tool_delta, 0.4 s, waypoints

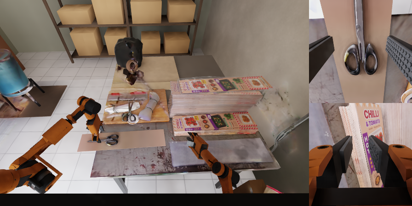R 214 797 459, -11 60 79, 18 -77 61, 24. L -335 821 470, -1 100 1, 0 -1 100, 70. Base. Camera 882, 0 74 68, 100 0 0

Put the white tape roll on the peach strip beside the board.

R518494499505501505501 L491502491499502510502 B500500500
